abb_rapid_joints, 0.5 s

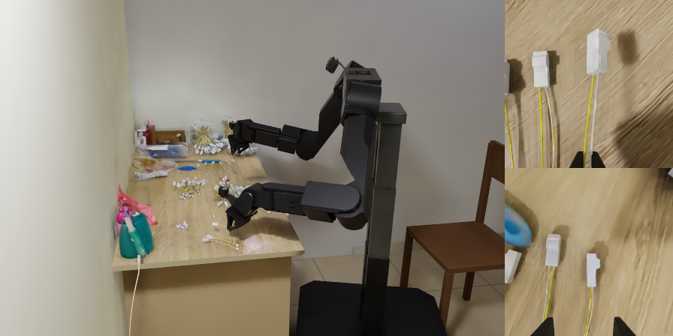R joints -30 16 3 -70 -5 -49 74, 520 -423 64, 32 -39 -86, -79 -61 -1, 32. L joints 7 -48 -23 98 47 -4 -52, 407 314 44, 50 -24 -83, -42 -91 0, 4. Camera 123 1777 798, 13 -93 -34, -99 -14 0
T_ROB_R: MoveAbsJ [-30.1,16.3,2.9,-70.1,-4.9,-48.7,74.4], vmax, fine, tool0;
T_ROB_R: g_MoveTo 32.4;
T_ROB_L: MoveAbsJ [7.2,-48.2,-23.1,98.0,46.9,-3.8,-51.6], vmax, fine, tool0;
T_ROB_L: g_MoveTo 3.8;

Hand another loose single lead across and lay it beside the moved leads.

T_ROB_R: MoveAbsJ [-34.3,16.2,0.5,-60.8,-7.3,-48.5,70.5], vmax, fine, tool0;
T_ROB_R: g_MoveTo 33.8;
T_ROB_L: MoveAbsJ [7.2,-47.3,-24.0,95.7,45.6,-4.3,-50.2], vmax, fine, tool0;
T_ROB_L: g_MoveTo 0.0;
